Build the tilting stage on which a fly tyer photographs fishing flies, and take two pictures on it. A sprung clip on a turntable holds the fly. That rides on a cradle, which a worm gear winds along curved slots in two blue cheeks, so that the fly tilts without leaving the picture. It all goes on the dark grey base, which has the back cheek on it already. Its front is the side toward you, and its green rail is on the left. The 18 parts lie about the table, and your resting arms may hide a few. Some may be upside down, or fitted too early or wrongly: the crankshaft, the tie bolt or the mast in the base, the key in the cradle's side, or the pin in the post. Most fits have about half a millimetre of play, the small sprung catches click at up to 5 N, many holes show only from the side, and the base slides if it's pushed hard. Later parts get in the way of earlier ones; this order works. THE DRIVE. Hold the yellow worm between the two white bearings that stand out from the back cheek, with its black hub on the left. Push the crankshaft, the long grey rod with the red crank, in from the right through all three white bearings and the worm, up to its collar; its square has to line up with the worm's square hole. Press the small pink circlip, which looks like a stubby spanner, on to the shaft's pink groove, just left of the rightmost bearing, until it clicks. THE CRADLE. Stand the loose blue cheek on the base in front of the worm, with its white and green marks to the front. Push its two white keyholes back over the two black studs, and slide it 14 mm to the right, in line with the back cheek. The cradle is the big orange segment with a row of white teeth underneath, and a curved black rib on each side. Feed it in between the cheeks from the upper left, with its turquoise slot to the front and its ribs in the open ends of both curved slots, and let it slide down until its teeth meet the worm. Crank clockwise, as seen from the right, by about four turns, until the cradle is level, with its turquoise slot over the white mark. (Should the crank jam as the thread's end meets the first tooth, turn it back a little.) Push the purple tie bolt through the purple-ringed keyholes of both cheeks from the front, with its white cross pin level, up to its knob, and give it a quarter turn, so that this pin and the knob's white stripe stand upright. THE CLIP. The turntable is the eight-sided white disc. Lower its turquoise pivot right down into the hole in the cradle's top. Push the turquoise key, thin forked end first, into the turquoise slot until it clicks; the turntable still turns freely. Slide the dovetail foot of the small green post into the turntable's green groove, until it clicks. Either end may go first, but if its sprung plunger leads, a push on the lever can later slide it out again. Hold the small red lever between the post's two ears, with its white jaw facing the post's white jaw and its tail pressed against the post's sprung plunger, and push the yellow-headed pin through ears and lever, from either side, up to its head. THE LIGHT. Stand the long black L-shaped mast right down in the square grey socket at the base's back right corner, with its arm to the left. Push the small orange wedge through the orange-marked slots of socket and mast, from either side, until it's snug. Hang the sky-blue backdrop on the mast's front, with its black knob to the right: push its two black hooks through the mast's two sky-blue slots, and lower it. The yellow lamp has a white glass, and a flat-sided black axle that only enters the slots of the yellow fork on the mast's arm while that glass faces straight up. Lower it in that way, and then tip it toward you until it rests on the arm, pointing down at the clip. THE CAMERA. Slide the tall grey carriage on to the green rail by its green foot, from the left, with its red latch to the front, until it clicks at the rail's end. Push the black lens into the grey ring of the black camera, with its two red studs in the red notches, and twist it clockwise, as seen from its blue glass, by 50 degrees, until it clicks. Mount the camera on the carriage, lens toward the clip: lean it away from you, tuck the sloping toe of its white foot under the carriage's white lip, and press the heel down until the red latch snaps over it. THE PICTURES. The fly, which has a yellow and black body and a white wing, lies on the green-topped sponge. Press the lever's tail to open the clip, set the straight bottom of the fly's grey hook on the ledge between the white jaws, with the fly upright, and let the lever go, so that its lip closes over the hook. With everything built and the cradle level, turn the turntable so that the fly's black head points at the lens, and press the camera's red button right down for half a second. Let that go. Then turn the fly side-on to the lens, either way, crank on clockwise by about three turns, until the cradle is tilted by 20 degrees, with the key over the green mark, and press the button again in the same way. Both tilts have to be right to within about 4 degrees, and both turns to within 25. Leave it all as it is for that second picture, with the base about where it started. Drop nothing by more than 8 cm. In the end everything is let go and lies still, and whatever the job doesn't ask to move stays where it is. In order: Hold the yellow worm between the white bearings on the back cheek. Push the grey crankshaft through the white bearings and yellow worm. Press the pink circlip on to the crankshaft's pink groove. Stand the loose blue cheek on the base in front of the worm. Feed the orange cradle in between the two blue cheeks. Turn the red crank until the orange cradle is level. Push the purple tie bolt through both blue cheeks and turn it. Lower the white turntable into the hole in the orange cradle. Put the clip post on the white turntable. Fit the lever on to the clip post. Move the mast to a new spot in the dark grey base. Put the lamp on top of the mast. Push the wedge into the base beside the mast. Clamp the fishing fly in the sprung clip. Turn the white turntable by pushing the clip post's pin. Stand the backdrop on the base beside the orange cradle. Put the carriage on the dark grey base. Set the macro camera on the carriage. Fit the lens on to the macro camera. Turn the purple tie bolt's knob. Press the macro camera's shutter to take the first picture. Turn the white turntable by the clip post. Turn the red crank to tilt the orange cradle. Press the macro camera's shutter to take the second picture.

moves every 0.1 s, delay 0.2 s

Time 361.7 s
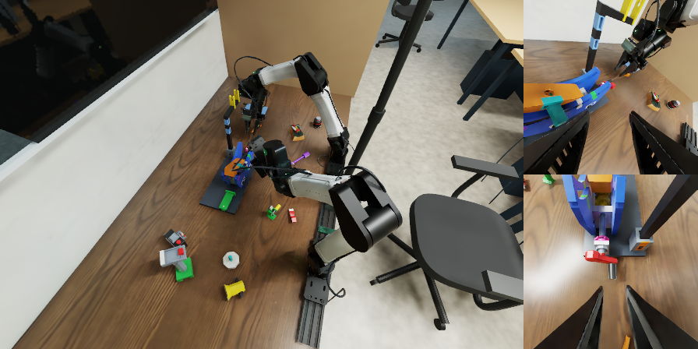C551 R490677447474578444406492533030 L500652396468542585580463548052

R501518494497500495500
R501518494496500495500
R501515494497500495500
R500509495498500497500
R500503496
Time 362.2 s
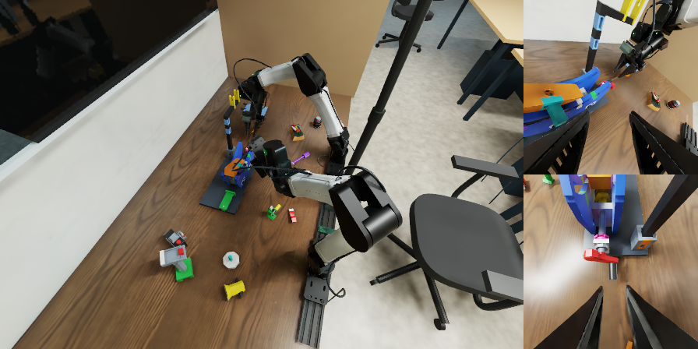C551 R490680446476578442406496533030 L500652396468542585580463548052

R500501498
hold
hold
R499506495
R497510491
R498514487
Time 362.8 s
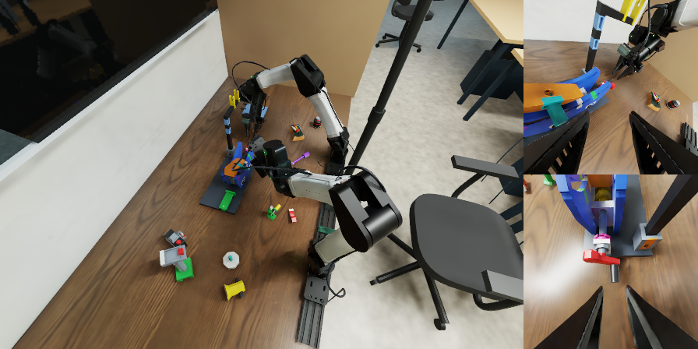C551 R489681446477578442406497533030 L500652396468542585580463548052

R500515487499500497500
R502513490499501497500
R503512492499501497500
R503511493499501497500
R502510493
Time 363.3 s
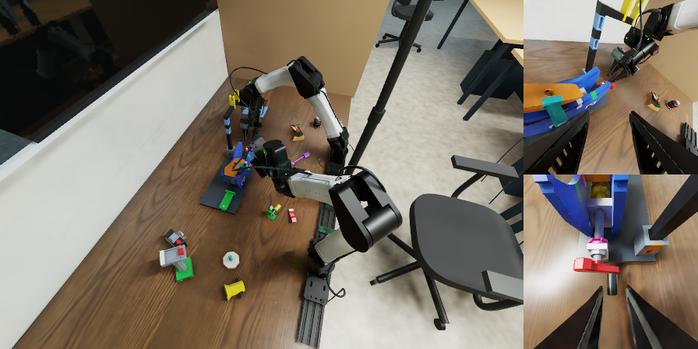C551 R487685441477578442406496533030 L500652396468542585580463548052

R503509494
R504509494
R503510494
R503509494
R504507495
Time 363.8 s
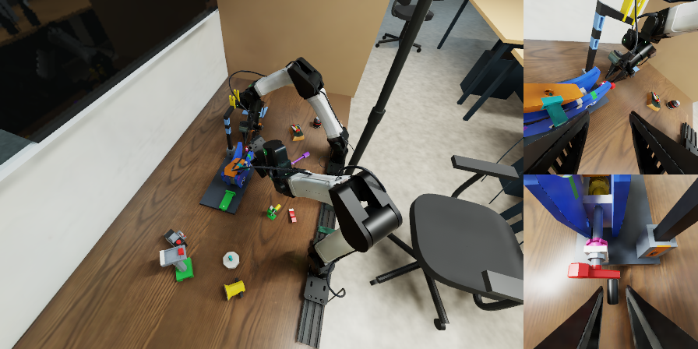C551 R487687440477578442406497533030 L500652396468542585580463548052

R504505497
R504504499
R504504499
R503504499
R502502500499500499495
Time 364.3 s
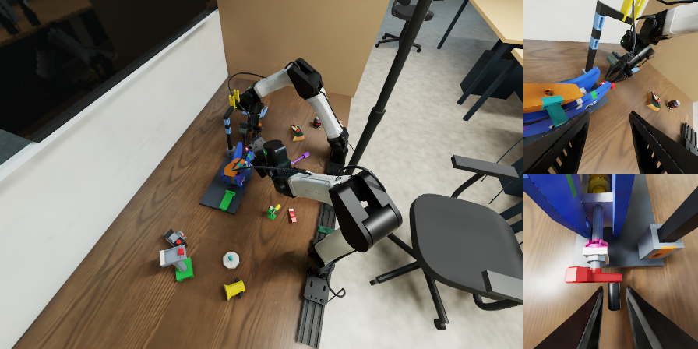C551 R487688439478578442406498533030 L500652396468542585580463548052

R501501500499500500495
R500500501500500500495
R500499501500500500495
hold
hold
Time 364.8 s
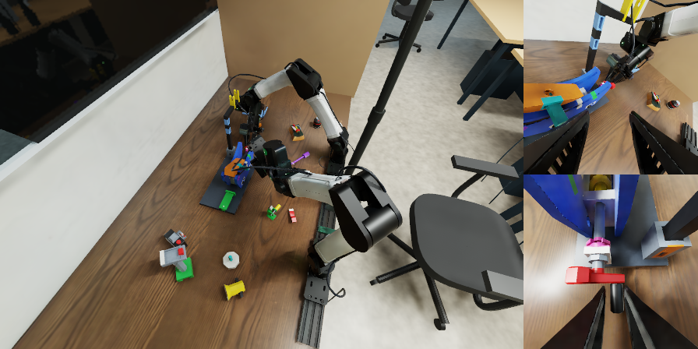C551 R488689438478578441406499533022 L500652396468542585580463548052

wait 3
R499499501500500501495
R499499501500500501495
R499499501500500501495
R500500500500499500495
R500499500500499500495
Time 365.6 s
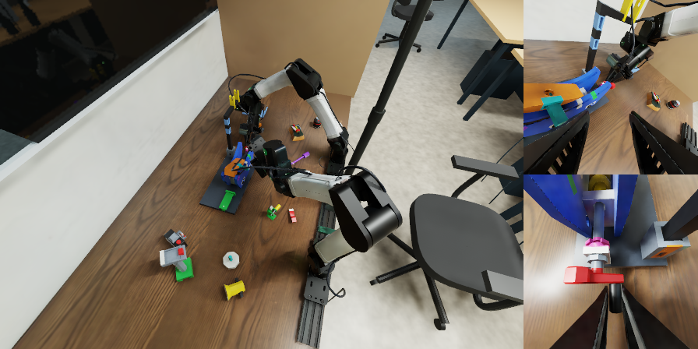C551 R487689438478578441406498533016 L500652396468542585580463548052

R500499500500500500495
R500499501500500500495
R500499500500500500509
hold
hold
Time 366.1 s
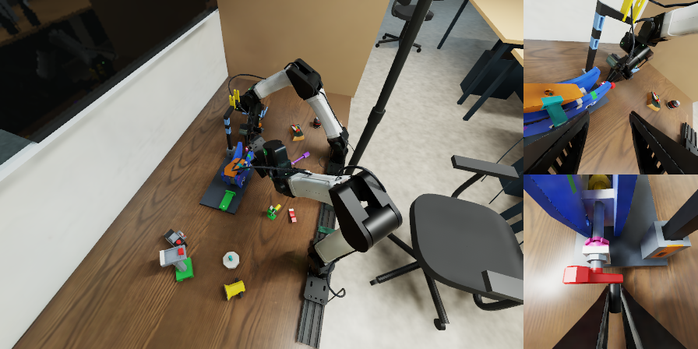C551 R487689438478578441406498533015 L500652396468542585580463548052

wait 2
R502501500
R504503500
R509506498
R514509496
R519506495
R519500495
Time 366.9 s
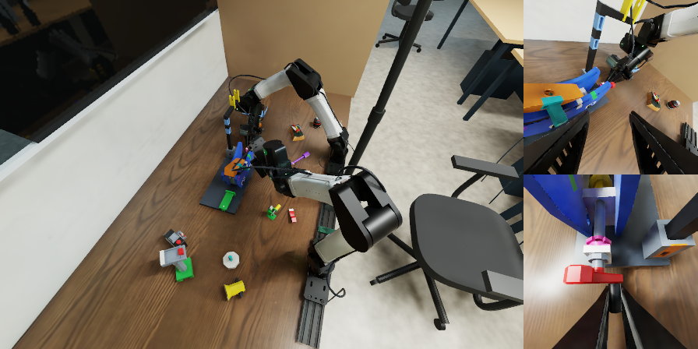C551 R490691437480577440406501533015 L500652396468542585580463548052

R520495495
R520492496
R517487497503500502500
R514483498503499502500
R509480499503499502500
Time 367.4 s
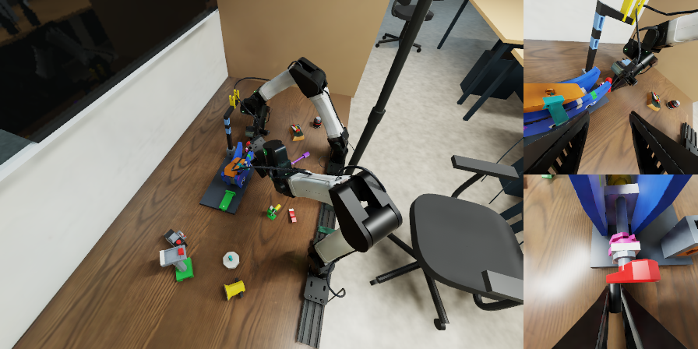C551 R495690435479577440406500533015 L500652396468542585580463548052

R506478500503500502500
R500476502503500502500
R495475503503499503500
R489477504503499503500
R485480506503500504500
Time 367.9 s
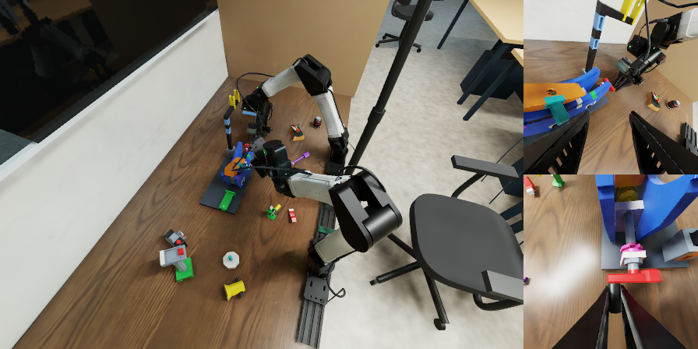C551 R497684435480577439406502533015 L500652396468542585580463548052

R481485508503500504500
R480492508503500503500
R482501507
R482505507
R485510506
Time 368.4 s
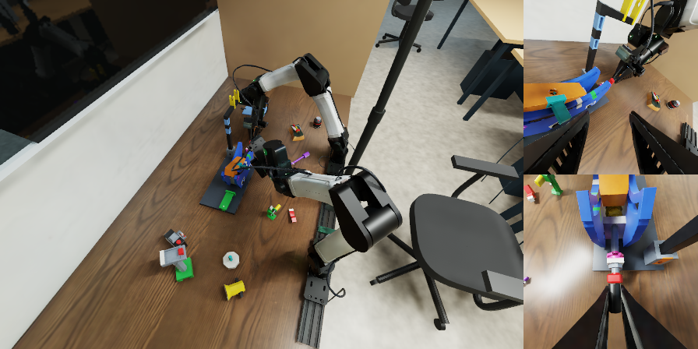C551 R491679437478577440405498532015 L500652396468542585580463548052

R487513505
R491517504
R495520503
R501522501
R506523500
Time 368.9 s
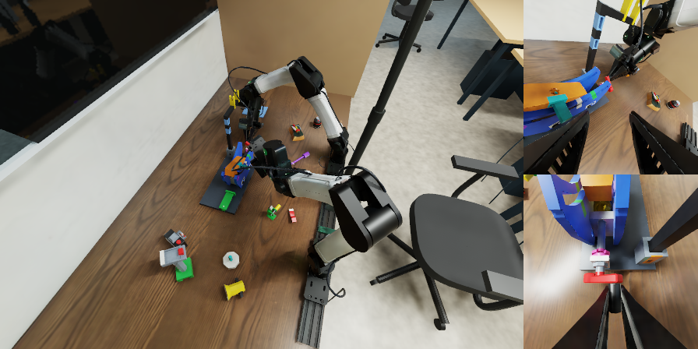C551 R486683439477577440405497532015 L500652396468542585580463548052

R513522498501501497500
R518521497501501497500
R521516495501501497500
R522509494501501497500
R515501497
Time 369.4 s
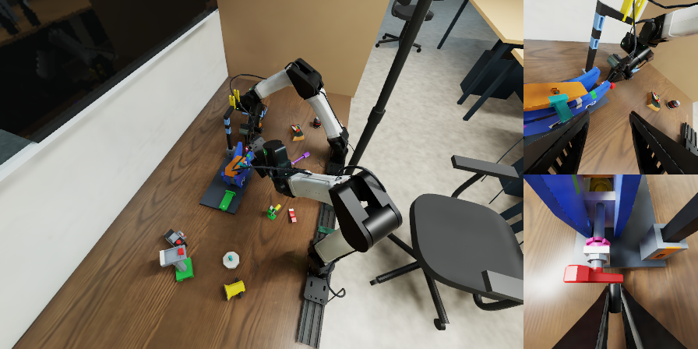C551 R490691437478577440405498533015 L500652396468542585580463548052

R513498499
R512496499
R513495498
R512495498
R511493499
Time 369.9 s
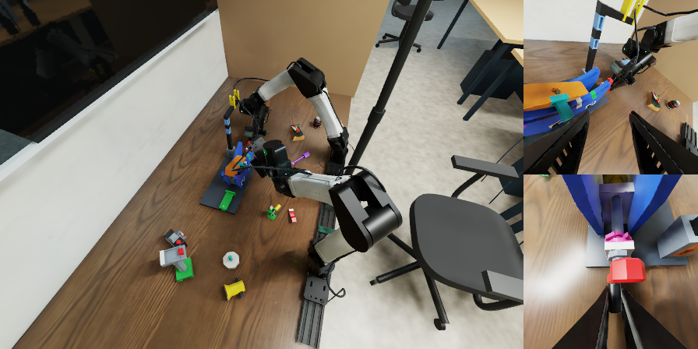C551 R493691436478576439406499533015 L500652396468542585580463548052

R510491499
R508492499
R507493500
R506494500
R505494500
